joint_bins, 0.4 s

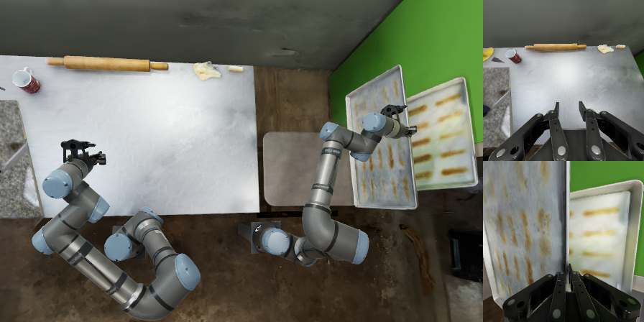R joints -112 -102 -88 -50 36 -36, 463 -913 435, -2 -86 -51, -1 -51 86, 7. L joints -46 -54 -110 -87 71 40, 372 404 418, 45 -2 -89, 0 -100 2, 46. Camera 158 5 1632, 15 -14 -98, -2 -99 14

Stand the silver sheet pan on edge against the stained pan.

122 121 132 134 133 122 0 128 128 128 128 128 128 134
